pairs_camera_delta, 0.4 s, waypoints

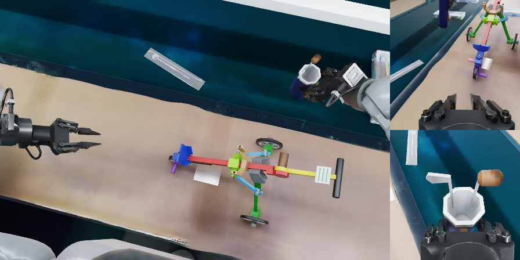R 323 -141 982, -29 -24 93, 65 -76 0, 54. L -269 25 922, 79 8 61, 13 95 -30, 28. Camera 1060, 0 -29 -96

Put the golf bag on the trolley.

R: position x=-16 y=+8 z=-30 rotation rx=+10.5 ry=+6.4 rz=-23.7 grip=-10 | L: position x=+0 y=+0 z=+0 rotation rx=+0.0 ry=+0.1 rz=+0.0
